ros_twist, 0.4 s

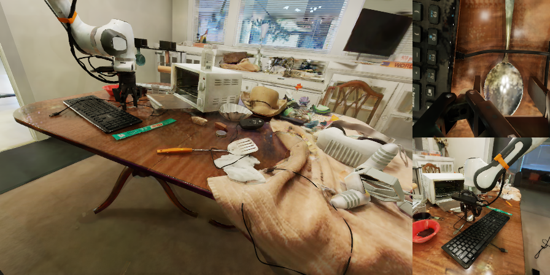R 674 78 12, 0 1 -100, 100 -7 0, 59. Camera 110 -599 294, 81 37 -45, 46 -88 9

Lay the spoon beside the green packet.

twist: {linear: {x: 0.000, y: 0.000, z: 0.000}, angular: {x: -0.01, y: 0.01, z: -0.01}}
gripper: {position: 0.016}
